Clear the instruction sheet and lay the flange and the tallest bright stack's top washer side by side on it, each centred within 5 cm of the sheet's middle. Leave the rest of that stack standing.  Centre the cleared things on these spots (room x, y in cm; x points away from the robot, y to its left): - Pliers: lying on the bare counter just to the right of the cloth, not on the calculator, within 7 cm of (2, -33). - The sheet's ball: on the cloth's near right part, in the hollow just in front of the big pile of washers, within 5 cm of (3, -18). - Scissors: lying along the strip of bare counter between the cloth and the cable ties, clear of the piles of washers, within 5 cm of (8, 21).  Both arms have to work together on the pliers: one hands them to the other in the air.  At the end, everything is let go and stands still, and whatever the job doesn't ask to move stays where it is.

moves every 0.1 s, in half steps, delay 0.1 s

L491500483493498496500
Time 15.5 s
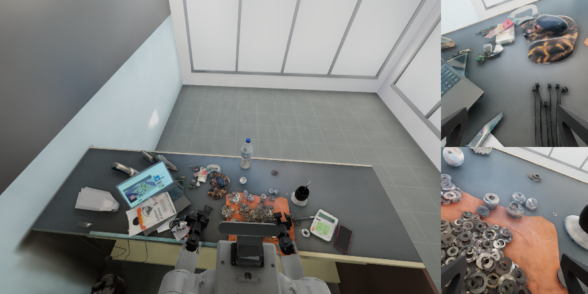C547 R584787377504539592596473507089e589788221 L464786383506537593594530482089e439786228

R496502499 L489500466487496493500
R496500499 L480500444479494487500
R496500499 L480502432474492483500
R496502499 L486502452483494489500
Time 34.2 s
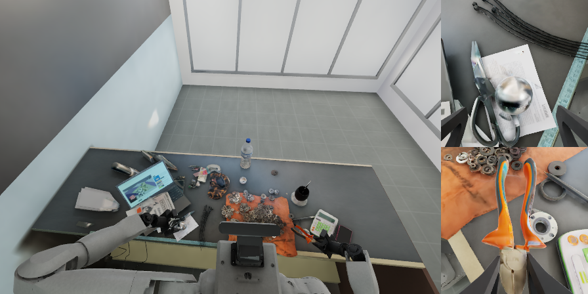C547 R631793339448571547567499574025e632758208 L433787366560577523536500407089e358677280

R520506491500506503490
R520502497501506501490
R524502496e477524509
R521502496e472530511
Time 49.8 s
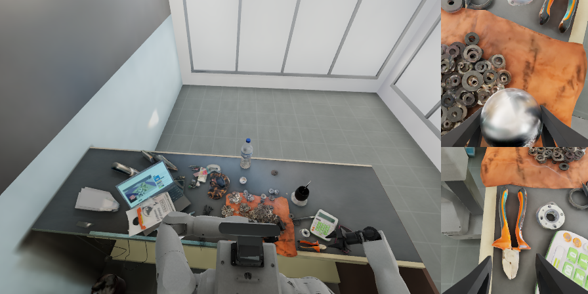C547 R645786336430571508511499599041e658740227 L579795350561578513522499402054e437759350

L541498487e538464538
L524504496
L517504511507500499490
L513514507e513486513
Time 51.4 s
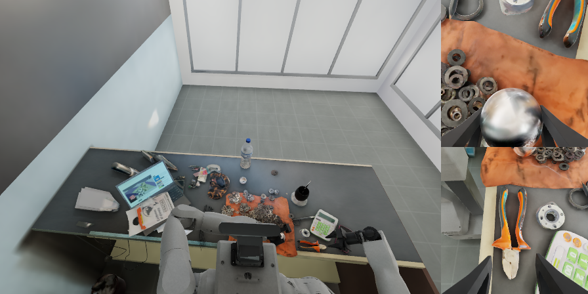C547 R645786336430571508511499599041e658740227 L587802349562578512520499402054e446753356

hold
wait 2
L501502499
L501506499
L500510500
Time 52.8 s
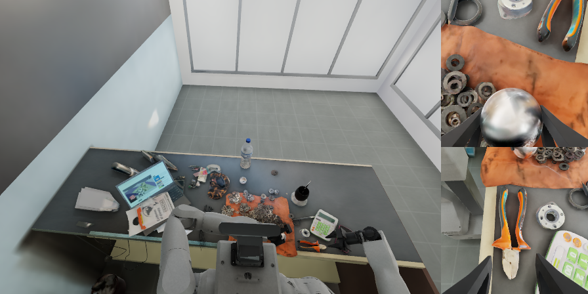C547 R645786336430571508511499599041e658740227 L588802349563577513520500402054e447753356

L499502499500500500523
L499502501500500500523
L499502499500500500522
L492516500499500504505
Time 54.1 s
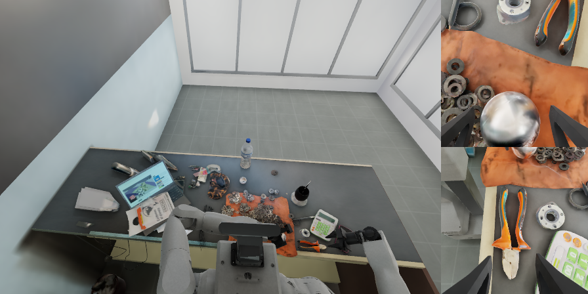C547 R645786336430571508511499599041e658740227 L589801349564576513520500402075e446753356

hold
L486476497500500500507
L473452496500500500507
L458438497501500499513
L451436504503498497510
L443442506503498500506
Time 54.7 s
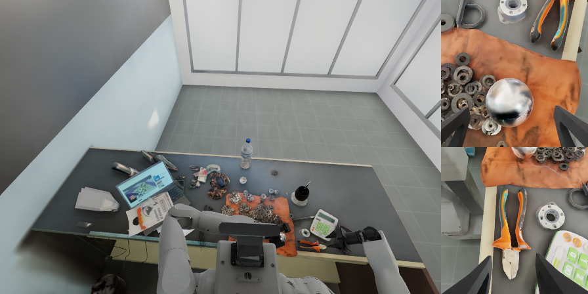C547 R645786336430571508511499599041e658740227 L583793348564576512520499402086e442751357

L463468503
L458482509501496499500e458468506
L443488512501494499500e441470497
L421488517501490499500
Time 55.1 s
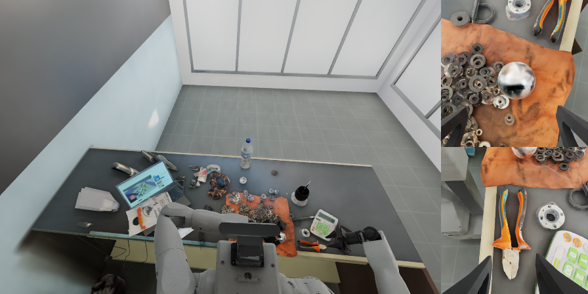C547 R645786336430571508511499599041e658740227 L573788347564576513521499402089e432747356

L448488521503492497500
R494504509501496499505 L449498514501494499500
R486506517501492496505 L443498509501494499500
R482506524501490493500 L425498510500492497500
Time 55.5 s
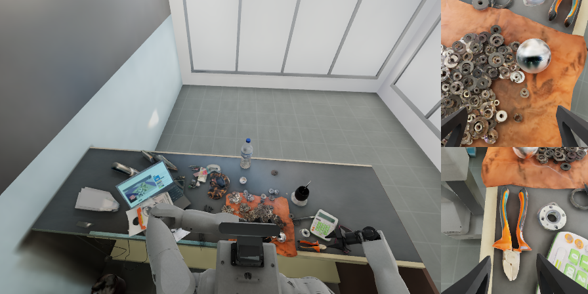C547 R644787336430571506509500600044e659740228 L563786351563575518526501403089e421744354

R492498523503494494500 L445500516501492499500
R486500528503490492508 L446500514501492499500
R478508537503486489508 L443496509501494496500
R470510547503482486505 L425498513500492497500e423494447
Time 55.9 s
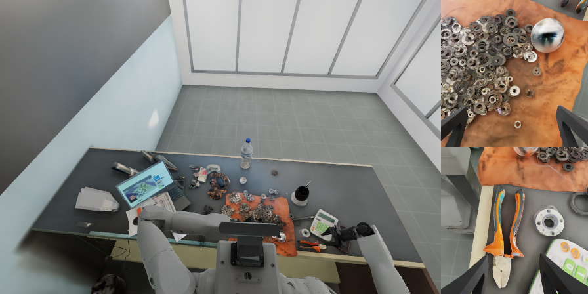C547 R641789340433574502503500600050e662737232 L552786353563574521531501405089e409741348

R483496537504488490500 L443504514500492500500e445502456
R486494537504488490512e530460547 L448504510500492500500
R480504540503486489512e536448558 L443502503501494499500
R470512541500480486508 L425496513503492497500
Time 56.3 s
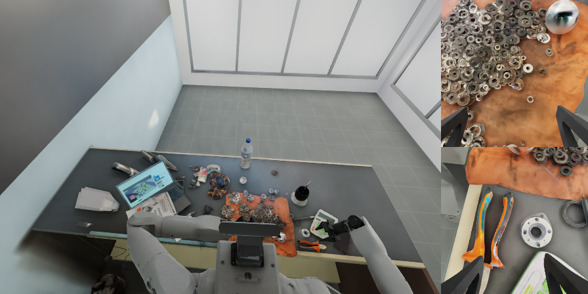C547 R636791347438579497494499600060e667732241 L541787355563574523535500406089e398740340

R485496535503488489500 L443500517501492499500e449490452
R493488533503492492500 L445502513500494500500e453494451
R490496530504492493500 L442502507500494497500
R485506524500490492500 L422506507499492499500
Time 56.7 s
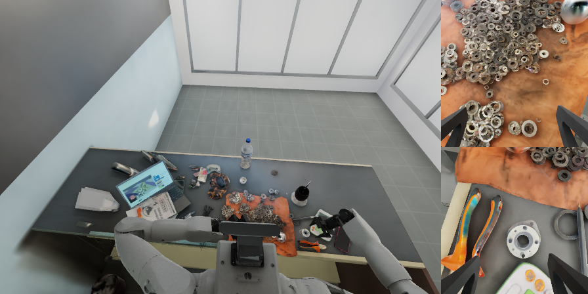C547 R631793352445583491485500599065e672722252 L528787357563573527539500408089e387736330

R493494524503494494500e516452541 L442502513501492501500
R503484523504498496500e509470523 L448498513503492500500e460484452
R506488514 L446496509501494496500e457482444
L425502507500492497500
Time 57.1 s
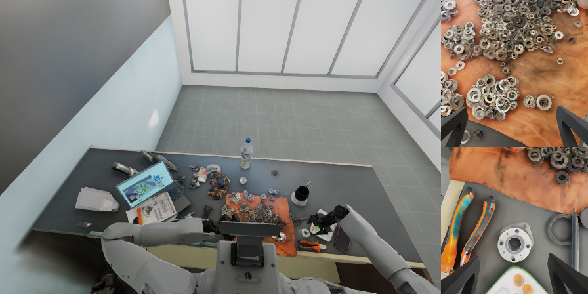C547 R630791356448585491482499598065e674716258 L517786360563571531543500410089e378731321

R500504497 L441508506499492501500
L445502510503492500500
R500504497 L445498507503494497500
L424500512501492499500
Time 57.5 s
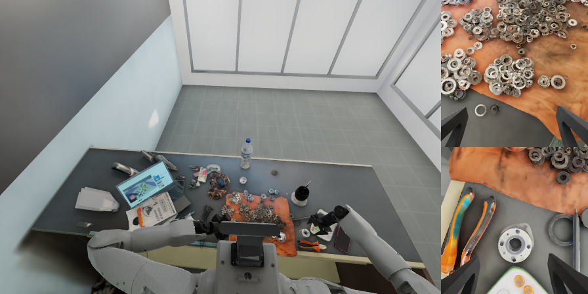C547 R630792355447584490482500598065e674716258 L505787361562571533548500412089e370725311

L442502510500492500500
L446500509501494499500
L443500506503496497500
L422504510501494499500
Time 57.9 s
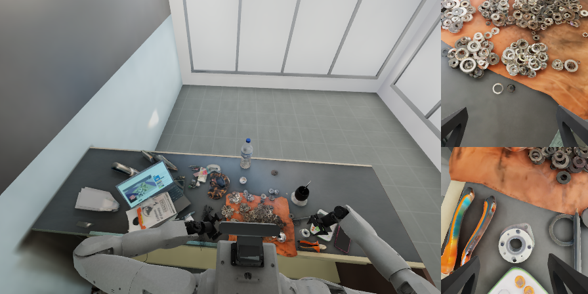C547 R630793355447584490482500598065e674716258 L494787362562570535550499414089e365719302

L441504509501494501500
L443502509501494501500
L443500506501496499500
L424502506501494499500
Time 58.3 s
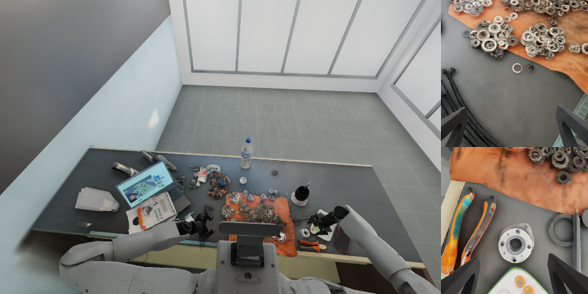C547 R630793355447584490482500598065e674716257 L482788363561570538553499415089e361712293

L443504506
L443504509
L443502503501498499500
L424502506503494497500
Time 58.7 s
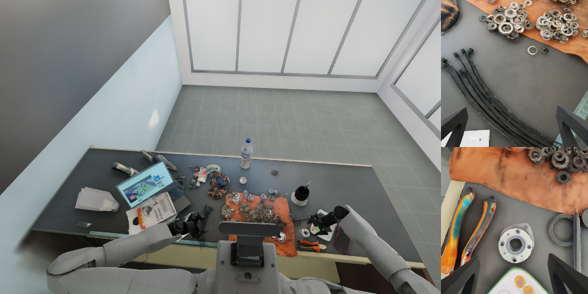C547 R630793355447584490482500598065e674716257 L472789364560570539555500417089e358706286

L441504506501494501500
L443506506501496501500
L442502504501498499500
L426502503501496499500
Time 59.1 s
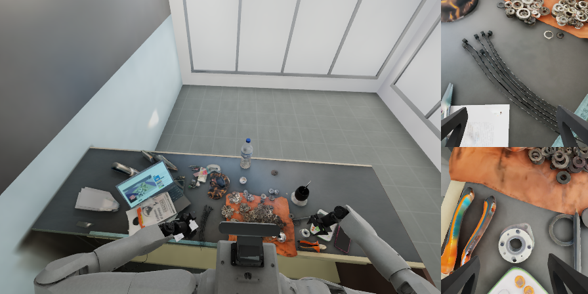C547 R630793355447584490482500598065e674716257 L461789365559569541558499418089e357700278

L438506506501494501500
L442504504501494501500e499468482
L443502503e499466482
L424506497501496499500e500458475
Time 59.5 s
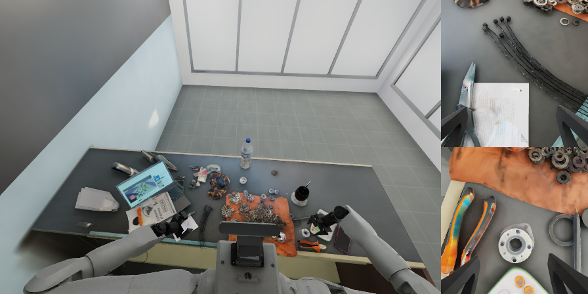C547 R630793355447584490482500598065e674716257 L450789367559568544559500419089e356694272

L428516493499494501500e500466475
L426518495497494503500
L445504502501496499500
L449496506
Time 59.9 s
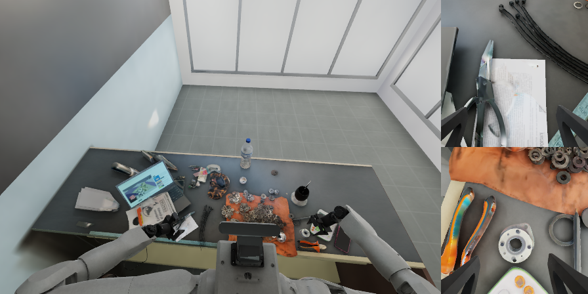C547 R630793355447584490482500598065e674716257 L437792366557569545562500421089e356690269

L448500504
L463504503500498500500
L476502501
L482500501501498499500
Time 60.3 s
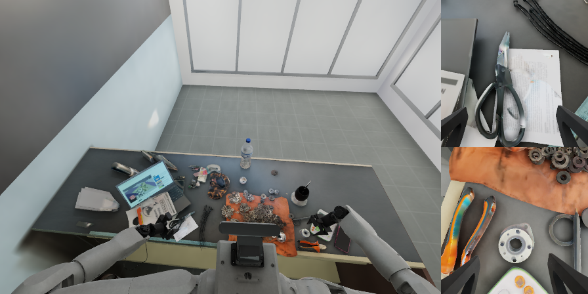C547 R630793355447584490482500598065e674716257 L427792367556568547564501423089e357687266

L482500501
L483500500
L484500501
L484500501
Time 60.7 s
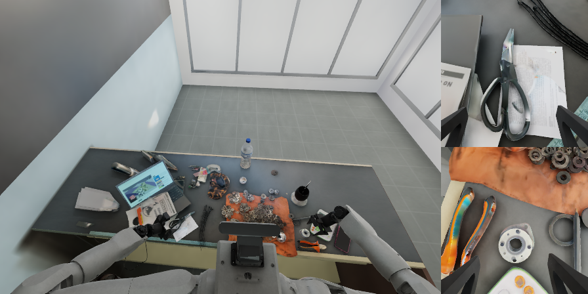C547 R630793355447584490482500598065e674716257 L425792367556568547564501423089e357686265

L484500501501498499500
L487500501
L492500500
hold
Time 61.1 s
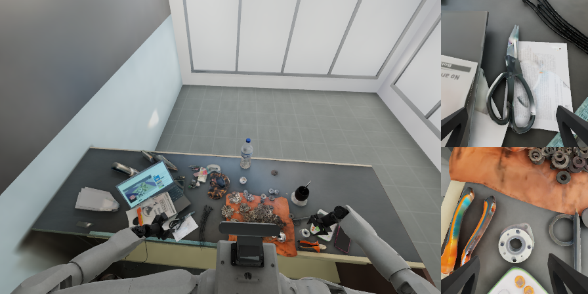C547 R630793355447584490482500598065e674716257 L422792367556567548565501424089e357686265

hold
hold
hold
L518504515500496500483
L537508531500492500483
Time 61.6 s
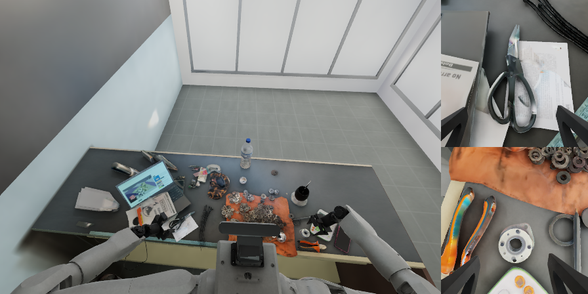C547 R630793355447584490482500598065e674716257 L422792367556567549566501425082e357687266

L554516542500490497464
L567514546501492496475
L562522545503490497487
L554526539501492499500
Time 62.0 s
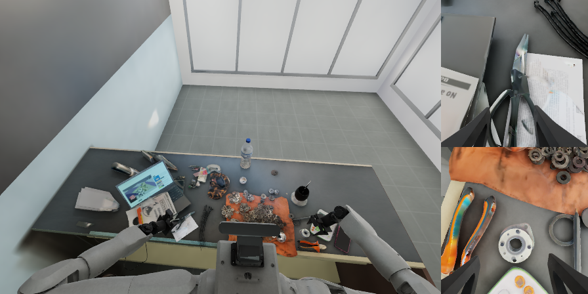C547 R630793355447584490482500598065e674716257 L429796374552567553571501430044e356693271

L545526531500494497500
L534518523500496497500
L520520517
L513522510500498500500
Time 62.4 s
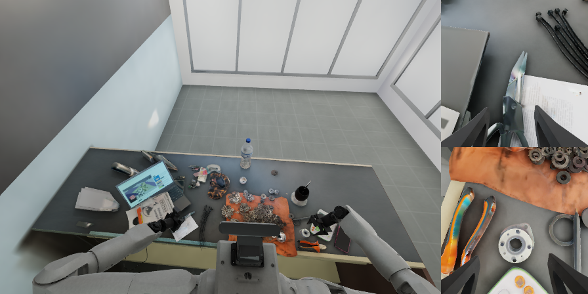C547 R630793355447584490482500598065e674716257 L437800380551566556574500433045e357700278

L509522508
L513518507
L511516506500498500500
L509514506
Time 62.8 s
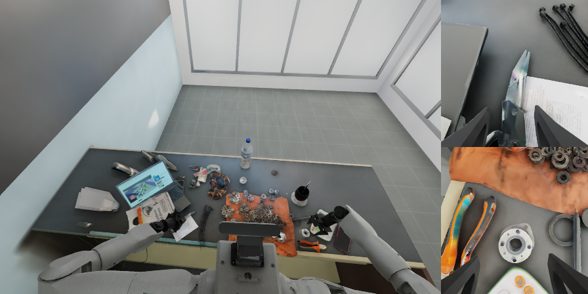C547 R630793355447584490482500598065e674716257 L438804381549566556575500434045e357703281

L510514504
L510514507
L507510504
L506504503
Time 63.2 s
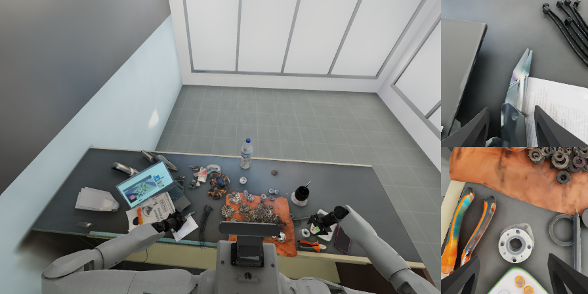C547 R630793355447584490482500598065e674716257 L439806382549566557576500434045e358705282

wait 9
L500504500
L500508500
L500510500
L500512497
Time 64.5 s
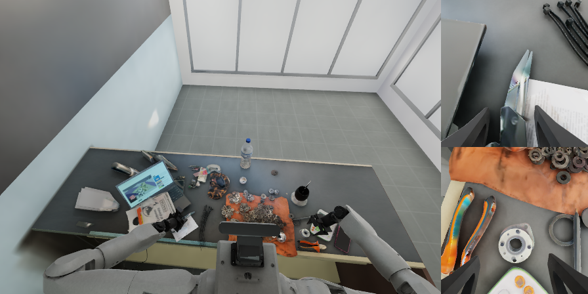C547 R630793355447584490482500598065e674716257 L440806383550565557575500434045e358706283

L500500500
L500500500500500500500
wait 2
L499500499
L499498499
L499498499500500500460
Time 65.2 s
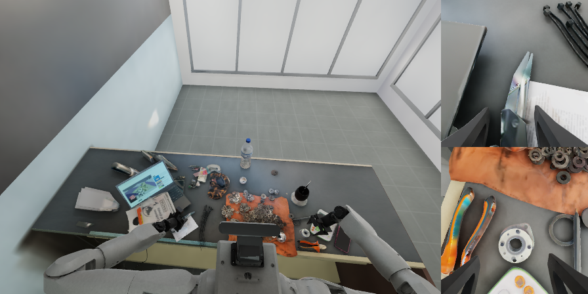C547 R630793355447584490482500598065e674716257 L440806383550565557575500434045e358706283

L500498500500500500460
L500500500500500500469
L499500499500500500477
L499500499500500500477
